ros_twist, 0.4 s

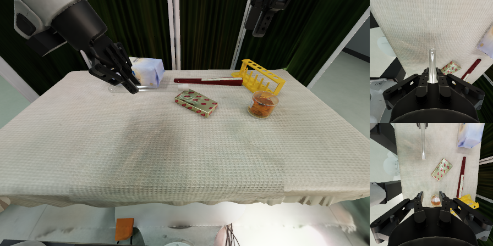R 413 -153 281, 2 10 -100, 100 4 2, 45. L 369 122 161, 4 -45 -89, 100 5 2, 19. Camera 76 -23 337, 68 3 -73, 5 -100 0

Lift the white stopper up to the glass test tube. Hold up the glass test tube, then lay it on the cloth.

right_twist: {linear: {x: -0.001, y: -0.006, z: 0.005}, angular: {x: 0.01, y: 0.00, z: 0.01}}
right_gripper: {position: 0.045}
left_twist: {linear: {x: -0.018, y: 0.008, z: -0.187}, angular: {x: 0.01, y: 0.01, z: 0.00}}
left_gripper: {position: 0.000}
